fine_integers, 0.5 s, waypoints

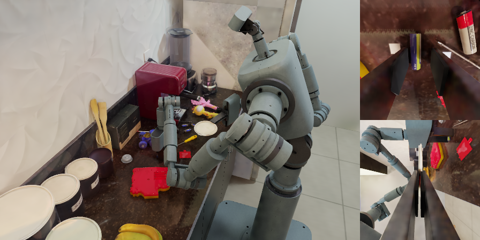R 241 -123 160, 42 90 -8, -3 -7 -100, 2. L 439 54 17, 0 0 -100, -4 -100 0, 33. Camera -27 995 948, 31 -77 -56, -93 -37 0
24076,-12317,15982,-16212,3548,-3382,169,43941,5439,1685,31407,-565,15,3254

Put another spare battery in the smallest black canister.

24076,-12317,15969,-16201,3553,-3388,0,43882,5558,2114,31417,-570,19,0
